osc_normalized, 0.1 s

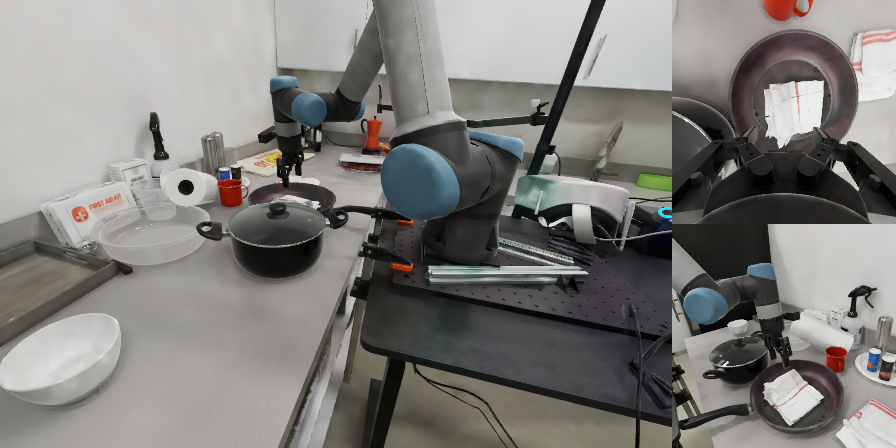R 483 -266 141, -1 -16 -99, -7 -98 17, 85. Camera 140 558 444, 20 -87 -46, -97 -25 6

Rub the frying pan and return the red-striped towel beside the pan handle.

[0.004, 0.005, -0.001, -0.001, 0.001, -0.010, -1.00]
